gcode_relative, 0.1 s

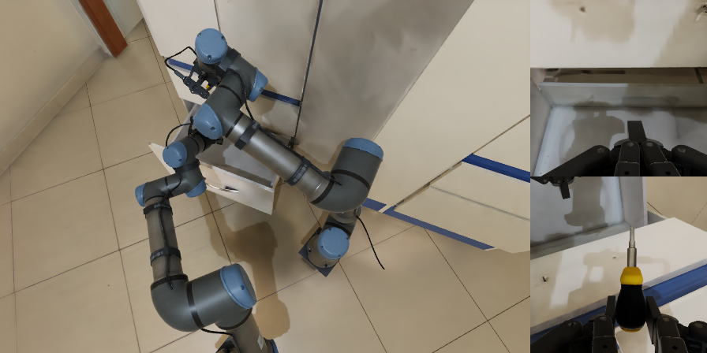R 667 -377 610, 45 -24 -86, 89 20 41, 28. L 644 -317 380, 27 -72 -63, -94 -35 -1, 0. Camera 81 4 1301, 27 -30 -91, -74 -67 0

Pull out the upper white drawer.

T1 G91 G1 X0.0 Y0.0 Z0.0 A0.0 B0.0 C0.0 S0.2
T2 G91 G1 X-10.7 Y-22.1 Z13.1 A-3.2 B-1.0 C0.2 S0.0
